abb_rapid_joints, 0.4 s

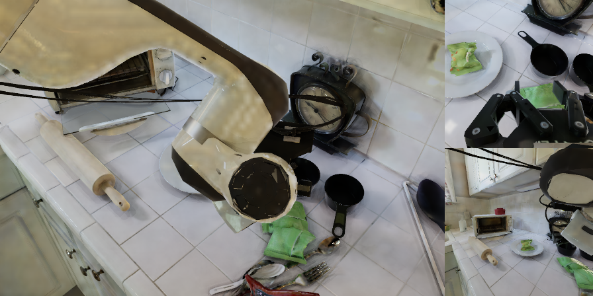R joints -16 25 -23 -113 78 132 61, 599 -326 101, 65 28 -70, 42 -91 3, 60. Camera 124 -555 659, 59 45 -67, 60 -80 0
MoveAbsJ [-16.2,25.0,-23.4,-113.1,78.2,132.3,60.9], vmax, fine, tool0;
g_MoveTo 59.7;

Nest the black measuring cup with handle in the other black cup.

MoveAbsJ [-19.8,32.5,-26.5,-101.0,71.0,127.6,70.8], vmax, fine, tool0;
g_MoveTo 60.1;
